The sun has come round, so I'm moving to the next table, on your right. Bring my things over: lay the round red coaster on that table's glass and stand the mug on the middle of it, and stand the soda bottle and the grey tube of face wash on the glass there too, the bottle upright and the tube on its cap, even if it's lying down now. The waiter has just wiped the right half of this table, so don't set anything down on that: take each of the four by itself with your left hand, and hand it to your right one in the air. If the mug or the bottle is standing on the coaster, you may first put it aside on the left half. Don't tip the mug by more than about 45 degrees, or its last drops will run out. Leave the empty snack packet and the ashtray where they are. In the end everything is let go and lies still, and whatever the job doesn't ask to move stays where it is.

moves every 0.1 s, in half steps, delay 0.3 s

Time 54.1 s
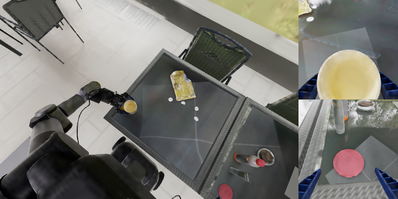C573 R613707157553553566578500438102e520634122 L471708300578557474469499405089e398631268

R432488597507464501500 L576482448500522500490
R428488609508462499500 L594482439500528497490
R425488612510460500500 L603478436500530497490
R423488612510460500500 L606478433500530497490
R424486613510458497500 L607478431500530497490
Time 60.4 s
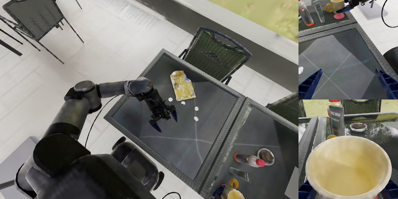C573 R623708171573532561564499423089e518641131 L531674264549553431418500442101e435624292

R512504501
R512492501
R510492500
R510492500
R510492500
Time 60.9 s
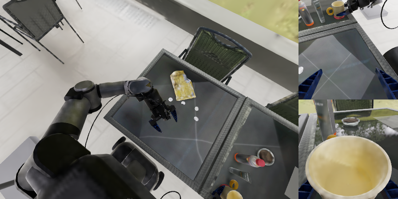C573 R624714170575532558562500421089e523644136 L531674264549553431418500442101e435624292

R507496501
R504498501
hold
hold
hold
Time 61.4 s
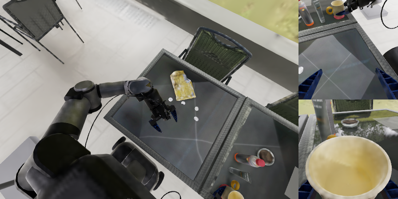C573 R626713170575531558561500421089e524644136 L531674264549553431418500442101e435624292

R500508500
R500516500
R500514500
R503510500
R503508500
R503506500
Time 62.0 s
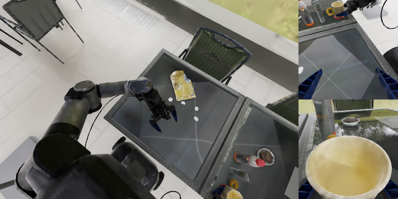C573 R625715170575531558562500421089e525644137 L531675264549553431418500442101e435624292

R501502498500500500515e503496490
R500498500500500500515e500494487
R482498491499498502512
R467496477
R450490461
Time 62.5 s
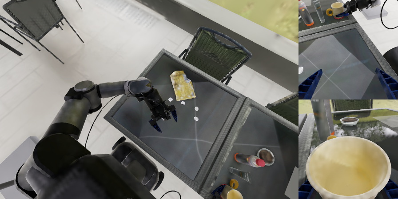C573 R626716170575530558561500421095e527644137 L531675264549553431418500442101e435624292

R437482454
R434464448
R434446448
R445438457
R456438466e440442450
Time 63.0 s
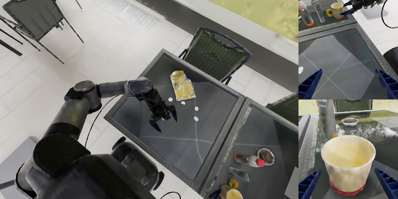C573 R616710162575530559562500421102e517639130 L531675264549553431418500442101e435624292

R469448478e459448458
R472464483
R485484490
R492498494
R495504496
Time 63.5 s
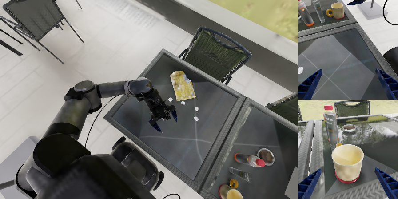C573 R607695155575530559562500421102e504630121 L531675264549553431418500442101e435624292

R497504495
R497506495
R497504495
R497504498
hold
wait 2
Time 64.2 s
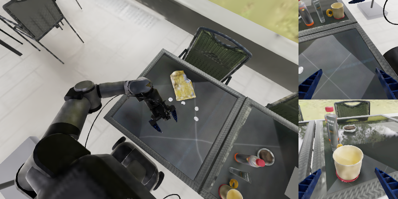C573 R606694154575531559562500421102e502628120 L531675264549553431418500442101e435624292

hold
hold
hold
hold
hold
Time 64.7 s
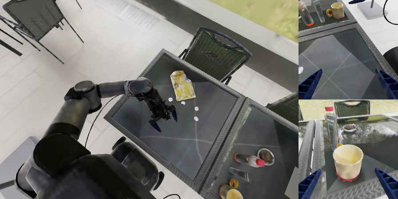C573 R606694154575531559562500421102e502628120 L531675264549553431418500442101e435624292

hold
hold
hold
hold
hold
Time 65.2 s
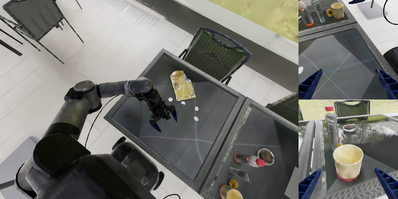C573 R606694154575531559562500421102e502628120 L531675264549553431418500442101e435624292

hold
hold
hold
hold
hold
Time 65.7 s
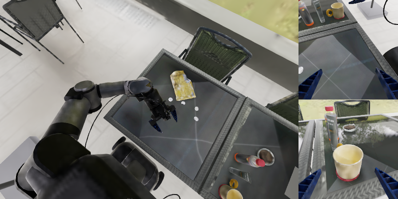C573 R606694154575531559562500421102e502628120 L531675264549553431418500442101e435624292

done
